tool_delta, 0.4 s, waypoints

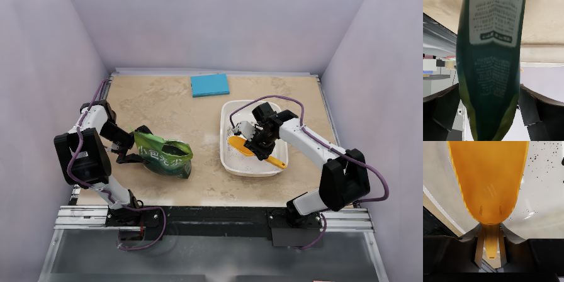R 198 827 402, -22 97 8, 45 3 89, 22. L -224 780 393, 65 73 -18, 22 5 98, 88. Camera 929, 0 87 49, 100 0 0

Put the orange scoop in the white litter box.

R500502562502506488478 L499500500500499501501
